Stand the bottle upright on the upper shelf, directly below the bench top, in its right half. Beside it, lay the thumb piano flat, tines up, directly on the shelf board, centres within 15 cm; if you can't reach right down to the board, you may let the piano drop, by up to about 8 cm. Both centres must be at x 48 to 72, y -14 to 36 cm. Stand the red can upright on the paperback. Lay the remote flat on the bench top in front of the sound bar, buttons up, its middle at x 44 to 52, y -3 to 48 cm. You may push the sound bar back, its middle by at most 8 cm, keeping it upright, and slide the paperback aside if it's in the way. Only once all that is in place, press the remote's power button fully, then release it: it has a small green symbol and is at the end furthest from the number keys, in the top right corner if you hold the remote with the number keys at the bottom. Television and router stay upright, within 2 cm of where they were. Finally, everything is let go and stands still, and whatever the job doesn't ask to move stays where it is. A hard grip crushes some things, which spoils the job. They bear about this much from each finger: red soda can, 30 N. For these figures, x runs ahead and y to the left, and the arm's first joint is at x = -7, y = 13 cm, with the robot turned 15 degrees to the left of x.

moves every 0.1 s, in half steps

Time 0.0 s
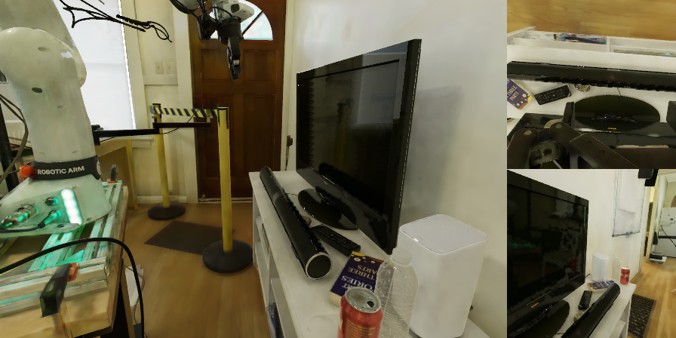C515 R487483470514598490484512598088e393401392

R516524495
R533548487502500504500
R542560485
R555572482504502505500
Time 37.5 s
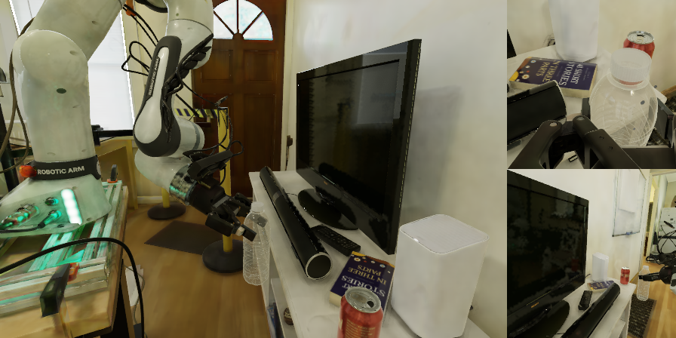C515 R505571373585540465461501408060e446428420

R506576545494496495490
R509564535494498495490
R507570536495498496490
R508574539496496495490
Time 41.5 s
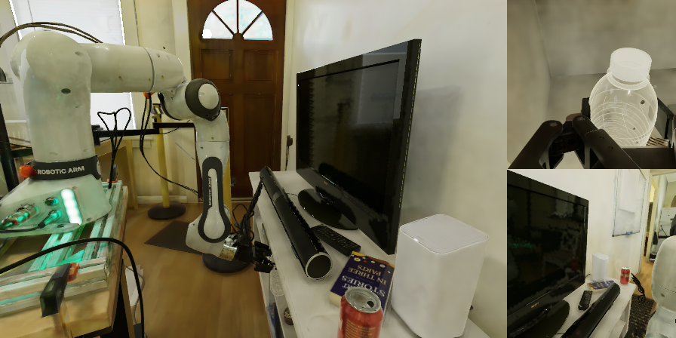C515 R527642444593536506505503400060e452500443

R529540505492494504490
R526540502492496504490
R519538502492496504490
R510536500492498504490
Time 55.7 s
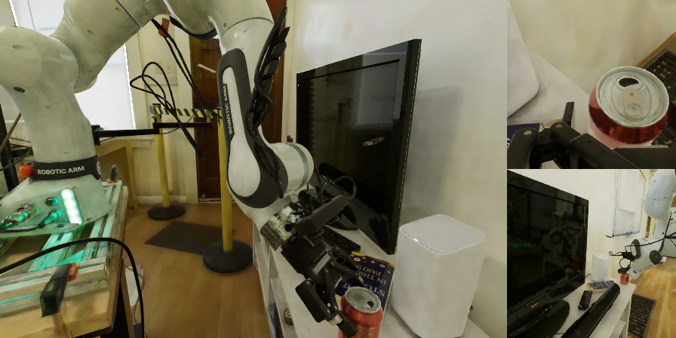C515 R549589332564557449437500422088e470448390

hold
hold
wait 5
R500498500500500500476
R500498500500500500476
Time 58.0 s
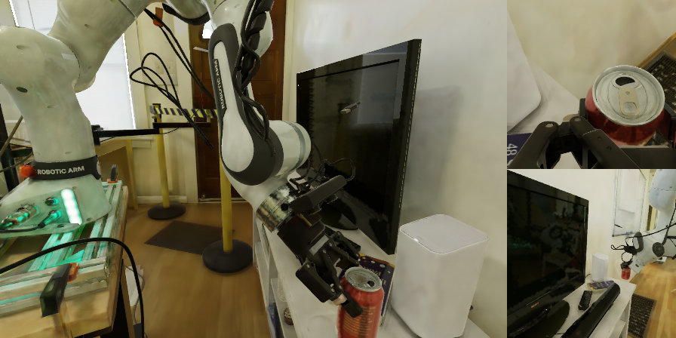C515 R546576332564557449437501422064e464438392

R480360545499504502500
R499400570499506502500e434422520
R515442585499508502500e459458527
R525478588498508503500
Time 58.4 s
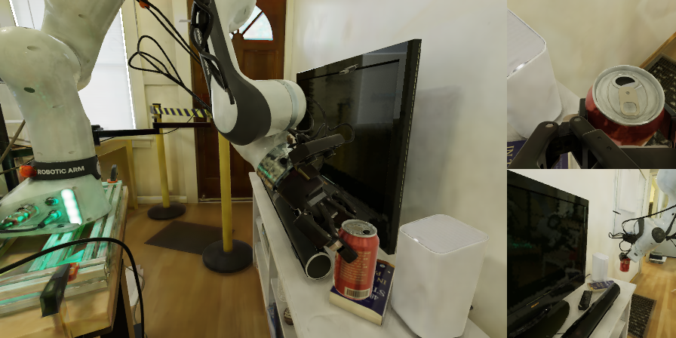C515 R547561342563557447435502424064e455427395

R522498563498508503500
R529506560496508505500
R536504558495508504500
R547504567495510504500
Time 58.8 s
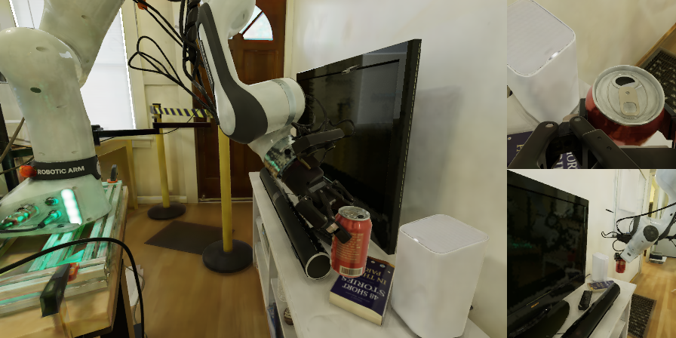C515 R550560353560559445431502427064e453426400

R545506553494506501500
R548510555494506501500
R550512556492508501500
R557512564492510501500
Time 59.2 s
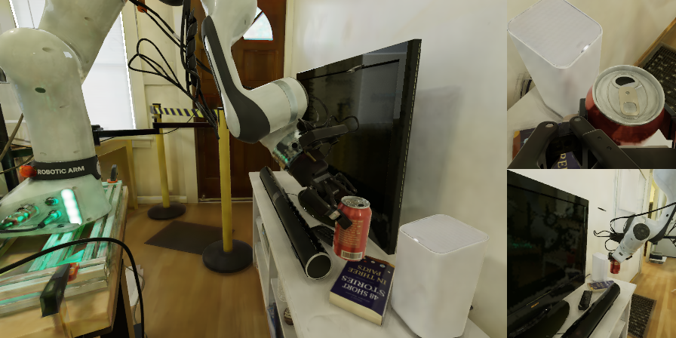C515 R554559364558559444429503430064e453427404

R550512554492508501500
R551520555492508501500
R554528554492510501500
R559534561492510501500
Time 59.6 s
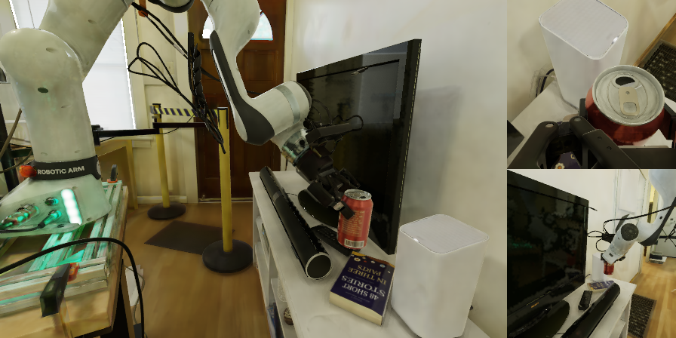C515 R560560375556559442427503432064e455430408

R548532545492508501500
R546556528492506501500
R544574509492504504500
R541584499492504504500
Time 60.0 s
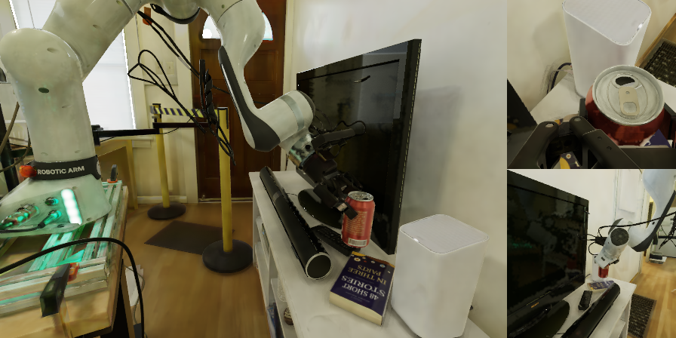C515 R565564381556558441426503433064e458436411

R536574495493504502500
R535568494495504504500
R532562495496506502500
R529556495497506500500
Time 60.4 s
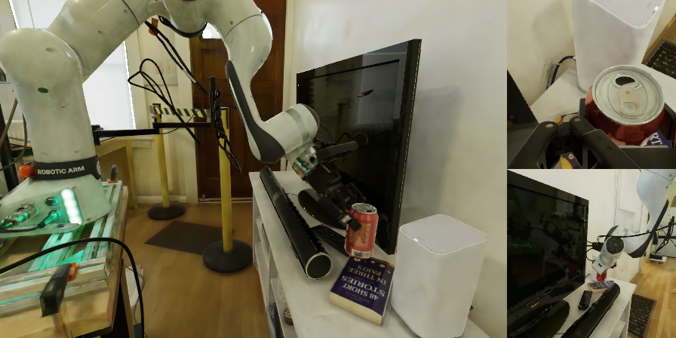C515 R568572381555558440426501433064e462443413

R526554495
R522550494
R518542493
R516538492
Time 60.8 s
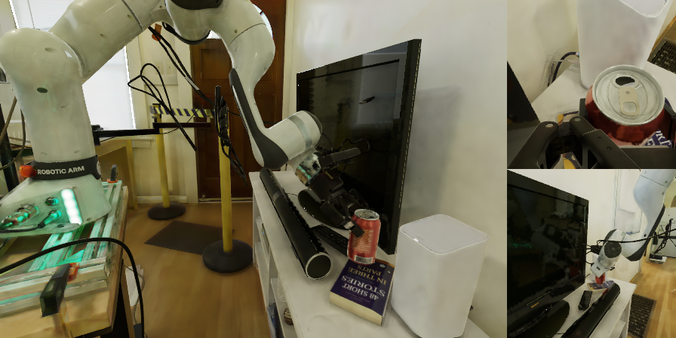C515 R570575381556558440426501432064e464447413

R516538492499506502500
R515540494499506502500
R515542494
R512540494
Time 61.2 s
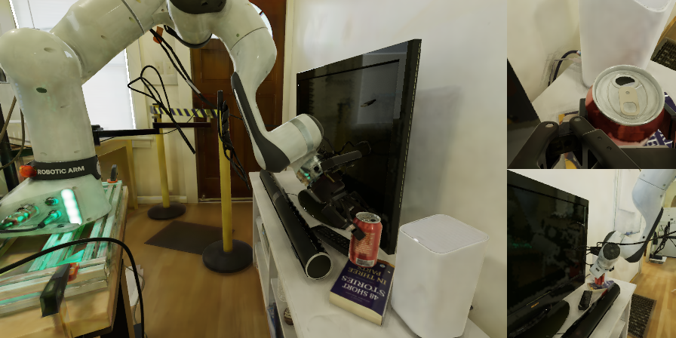C515 R571577381555558440426501433064e465449413

R512534494
R511530493
R508526493
R506524492
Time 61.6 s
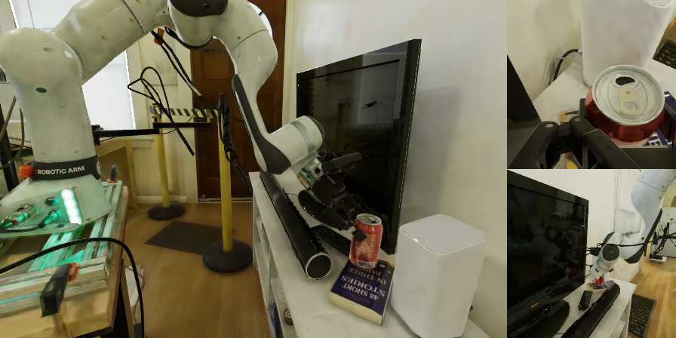C515 R571578381555558440426501433064e466450413

R506524492
R506522492
R506516495
R504508498
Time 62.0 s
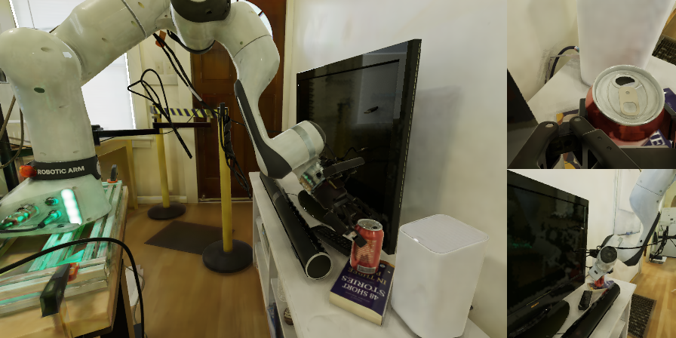C515 R572581380554558438424500435064e467452412

hold
hold
hold
hold
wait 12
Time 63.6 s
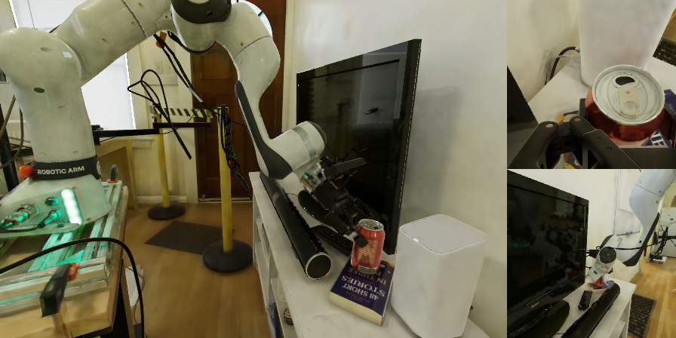C515 R572581381554557438424500434064e467453412

R497500500500500500524
R497500500500500500524
R497500500500500500521
R500496500500500500511
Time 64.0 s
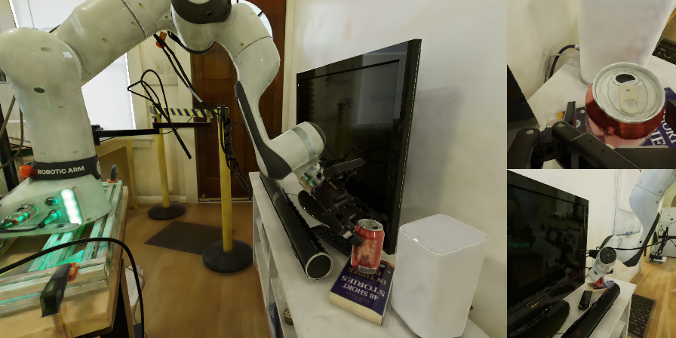C515 R572582381553558438425500434087e467453412

R501496498
R501496498
R501496498
R501496498
R501496498
R501496498
R501496498
R501496498
R484478518
R466462537
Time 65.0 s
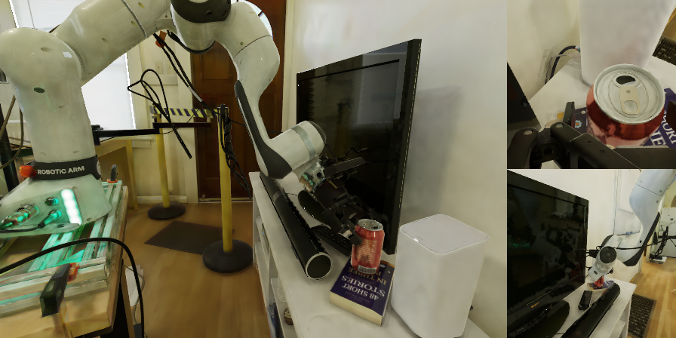C515 R572581382554558438425500434087e466451413

R440440565501502498500
R418422583502504497500
R408426583511510493500
R402436574520514488500
